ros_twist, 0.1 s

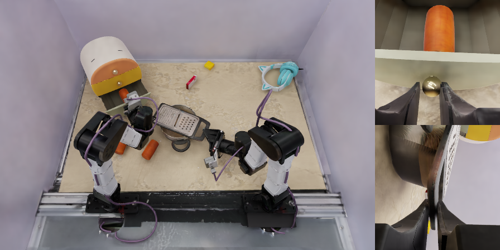R 284 -61 79, 40 89 -22, 9 20 98, 9. L 403 267 70, 83 51 -23, 52 -85 -1, 22. Camera -161 18 974, 47 0 -88, 0 -100 0

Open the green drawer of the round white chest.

right_twist: {linear: {x: 0.000, y: 0.000, z: 0.000}, angular: {x: 0.00, y: 0.00, z: 0.00}}
right_gripper: {position: 0.000}
left_twist: {linear: {x: -0.028, y: -0.015, z: -0.004}, angular: {x: 0.04, y: 0.01, z: 0.03}}
left_gripper: {position: 0.000}
